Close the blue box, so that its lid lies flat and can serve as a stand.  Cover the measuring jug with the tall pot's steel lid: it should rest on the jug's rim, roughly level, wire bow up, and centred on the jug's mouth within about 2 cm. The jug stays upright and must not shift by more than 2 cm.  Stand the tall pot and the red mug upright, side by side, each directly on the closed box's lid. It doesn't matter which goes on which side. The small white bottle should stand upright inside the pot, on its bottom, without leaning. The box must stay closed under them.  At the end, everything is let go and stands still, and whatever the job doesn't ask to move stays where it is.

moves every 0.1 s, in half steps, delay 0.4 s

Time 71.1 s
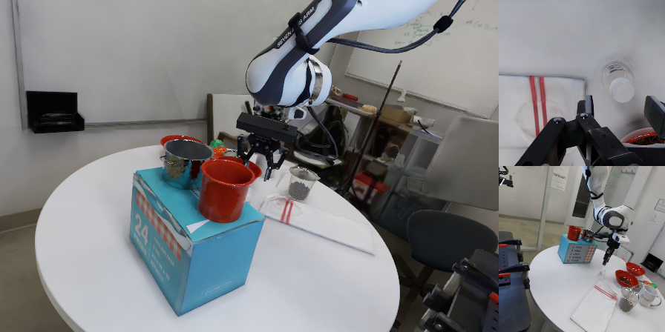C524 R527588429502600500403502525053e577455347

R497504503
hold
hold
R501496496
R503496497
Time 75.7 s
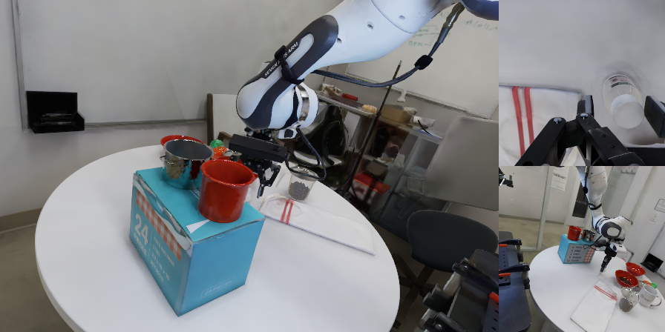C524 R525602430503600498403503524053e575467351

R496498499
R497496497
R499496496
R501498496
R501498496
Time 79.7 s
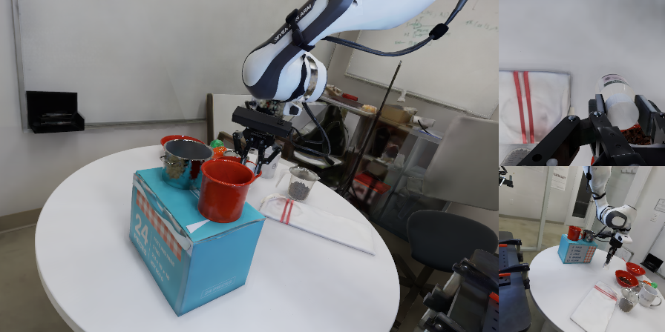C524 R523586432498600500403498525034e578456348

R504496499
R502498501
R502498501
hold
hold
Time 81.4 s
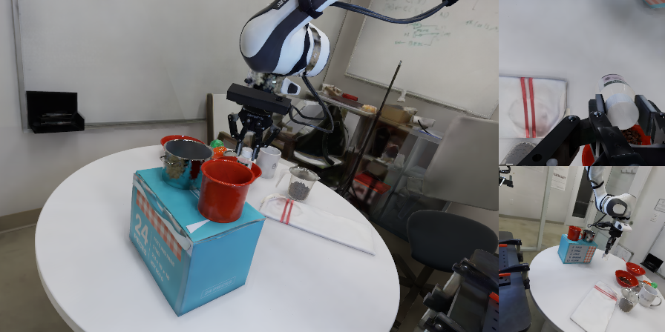C524 R517571425500600499403500523034e579447342

R471424453
R468428450
R465430447
R460438443
R456444440
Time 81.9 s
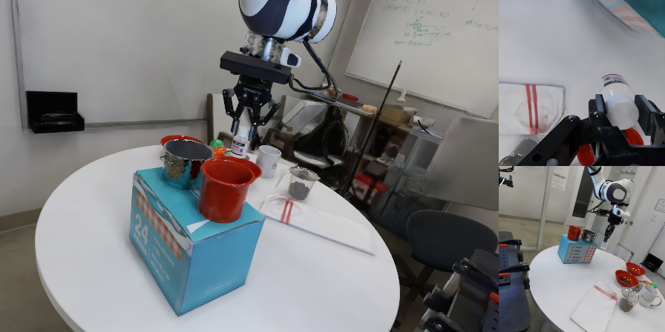C524 R511555416500600499403500523034e581437335

R451456435
R448464432
R444478431
R443490428
R441500428
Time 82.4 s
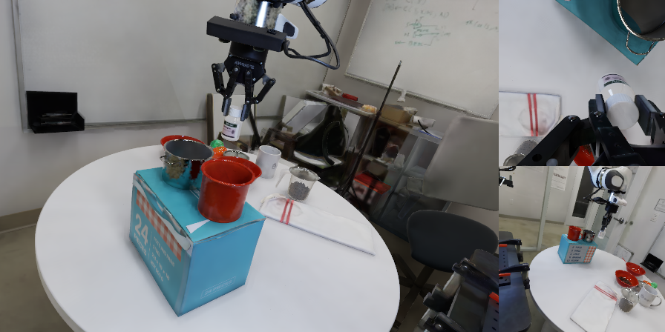C524 R504543407500600499403500523034e582432329

R439504427
R446528440
R453550454
R467568476
R474580495
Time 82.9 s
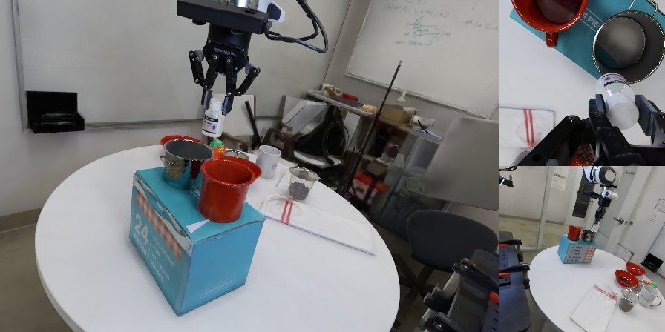C524 R494539393500600499403501524034e581430324

R478578506
R476572510503504505490
R475558508502504507490
R473550507502504507490
R472542505500504508490
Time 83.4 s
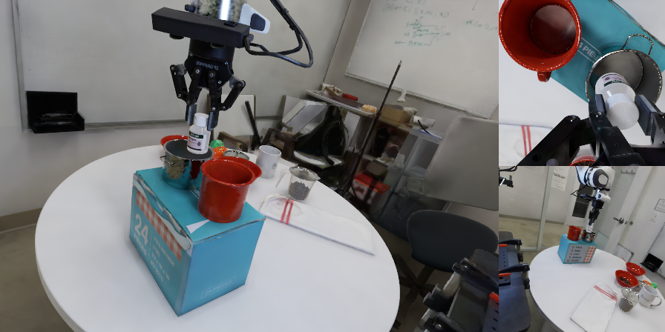C524 R490547385503600498403503523034e578432322

R472536505500504508490
R472528505500504508490
R472528505500504508490
R470530504500504508490
R470526504499504510490
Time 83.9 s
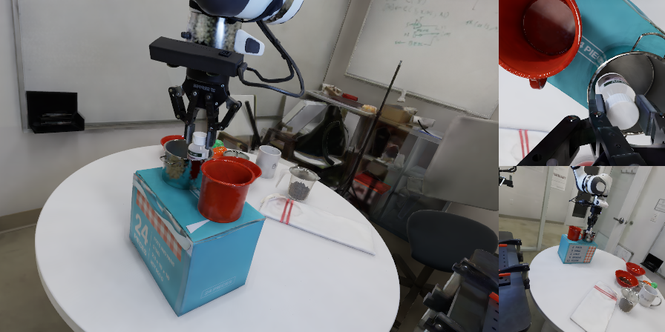C524 R491555385504600500403504523034e575436322

R470530504499504510490
R471530507499504510490
R472528505499504510490
R472524505499504510490
R472520503498504508490
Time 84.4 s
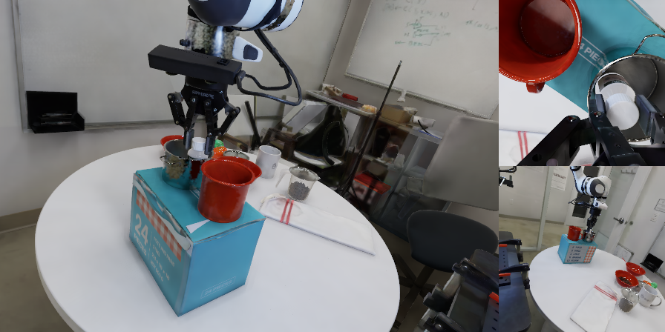C524 R491558385504600500403504523034e574437323

R472516503498504508490
R474516503498504508490
R474516503498504508490
R474514505498504508490
R479510507498504506490
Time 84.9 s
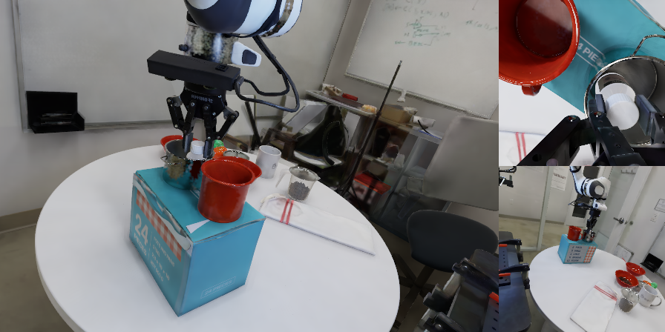C524 R490560385504600500403504523034e573438323

R484504506
R491500504
R496498501
hold
hold
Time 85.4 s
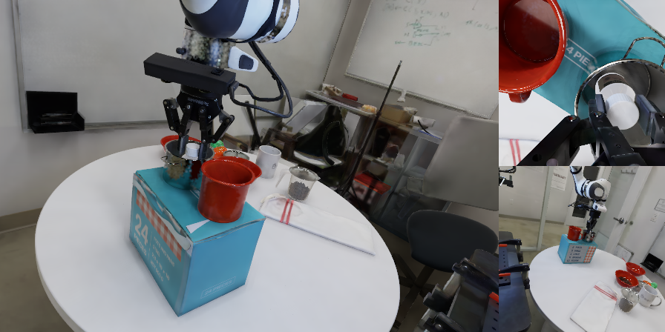C524 R488562385501600499403501525034e573439324

R503500497
R503500497
R503500497
R504500499
R504500499
R504500499
R504500499
R504500499
R504500499
R504500499
R504500499
R504500499
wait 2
R502498499500500500514
R502496499500500500514
R500496500502500501514
R500496500502500501509
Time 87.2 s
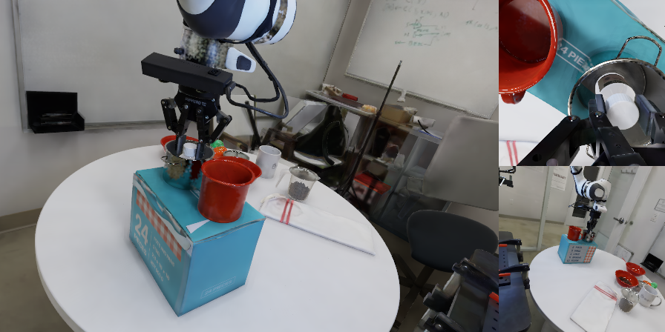C524 R487562386500600499403501525034e572440324

R500476500
R500456500
R502432499
R505416497
R510408494
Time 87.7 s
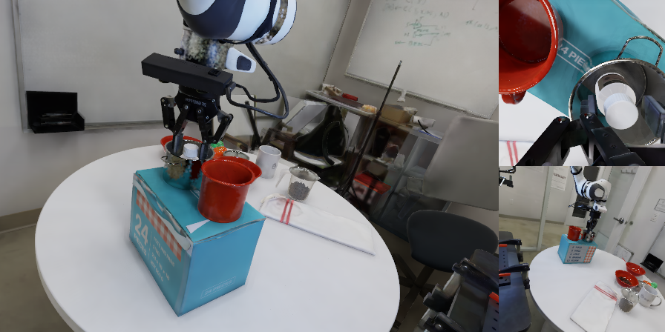C524 R487562386500600499403501525048e573439324

R512408493
R512418495502498494500
R514428495502498494500
R513454499504498493500
R510474501504498493500
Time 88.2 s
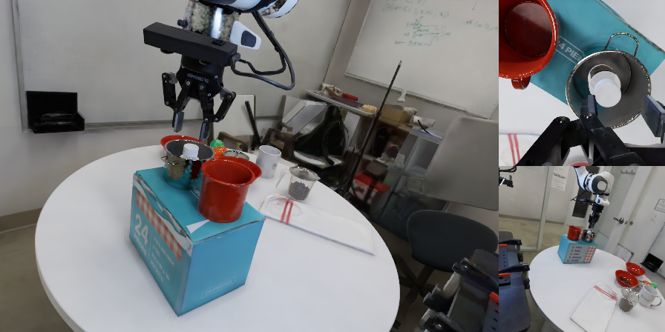C524 R486550386498600499403498526048e576435323

R508492500504498493500
R508498500504498493500
R508500502504498493500
R508500502504498493500
R503498503504498495500
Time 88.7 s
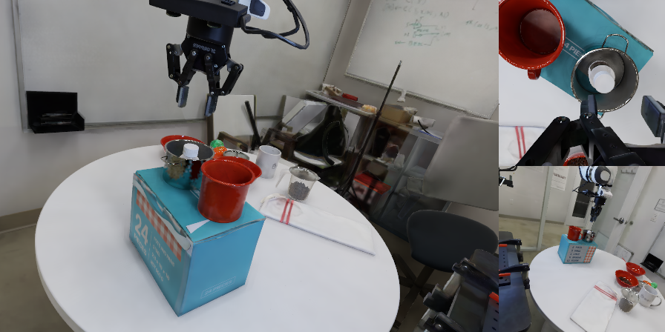C524 R486539386497600498403498526048e579431322

hold
hold
R497498503
R497498503
hold
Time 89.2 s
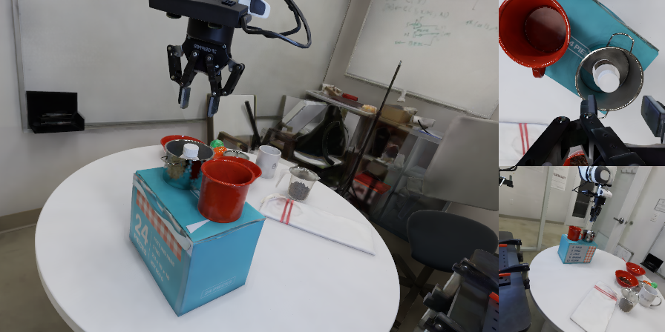C524 R487539385500600499403500525048e579431321

hold
hold
hold
R498504501
R498504501
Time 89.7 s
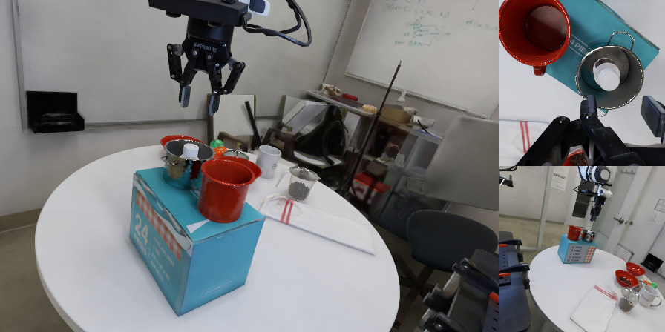C524 R487539386501600499403501525048e579431321

R498504501
hold
hold
hold
hold
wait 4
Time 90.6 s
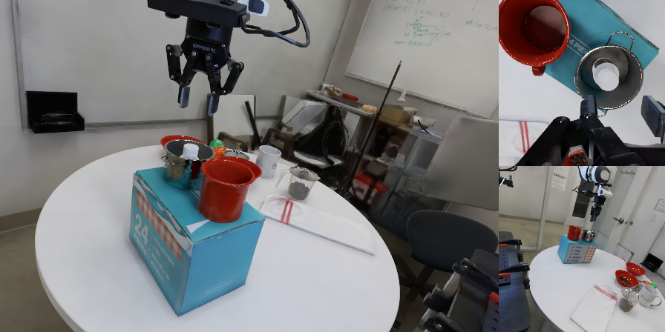C524 R487539386501600500403501525048e579431321

hold
hold
hold
hold
hold
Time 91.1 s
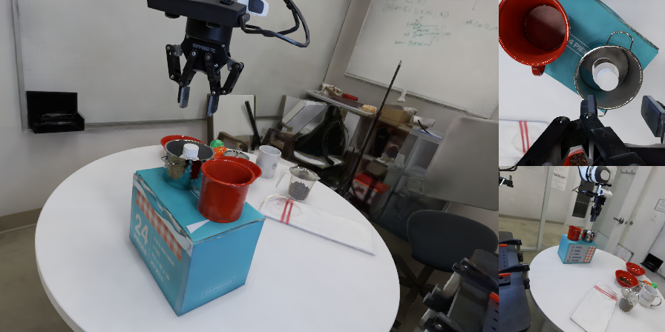C524 R487539386501600500403501525048e579431321

hold
hold
hold
hold
hold
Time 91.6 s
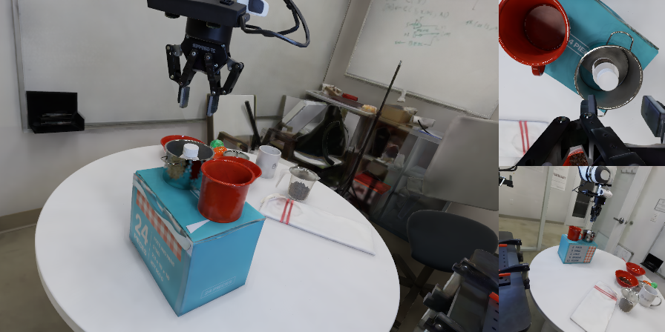C524 R487539386501600500403501525048e579431321

done
